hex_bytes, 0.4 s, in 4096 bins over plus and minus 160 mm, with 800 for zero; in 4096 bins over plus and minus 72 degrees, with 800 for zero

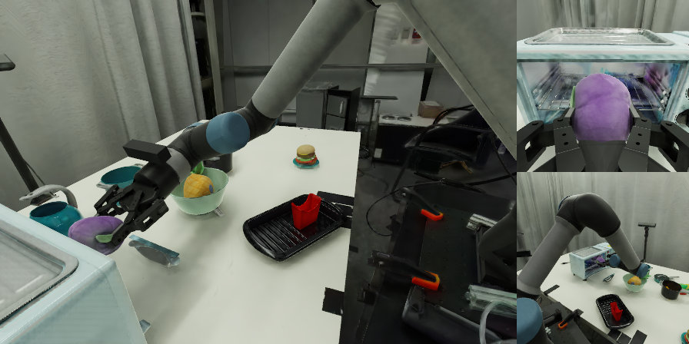R -271 277 329, -44 26 -86, -89 -1 45, 52. Camera 421, -2 46 89, 100 4 0

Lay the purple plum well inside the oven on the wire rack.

7FE80589B800800800D84
